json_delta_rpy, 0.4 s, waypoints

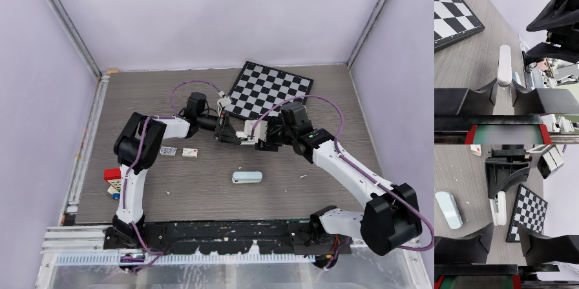R 303 -130 153, 48 62 -62, 84 -13 52, 58. L 324 -53 82, -20 -97 -17, -71 2 71, 29. Camera -176 -5 948, 48 3 -87, -1 -100 -4

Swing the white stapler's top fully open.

{"right": {"position": {"x": 14.9, "y": 12.8, "z": -40.2}, "rotation": {"roll": 21.8, "pitch": 23.2, "yaw": 4.9}, "grip": 0.58}, "left": {"position": {"x": 8.4, "y": 3.9, "z": -28.5}, "rotation": {"roll": -0.6, "pitch": -26.8, "yaw": -7.6}, "grip": 0.17}}
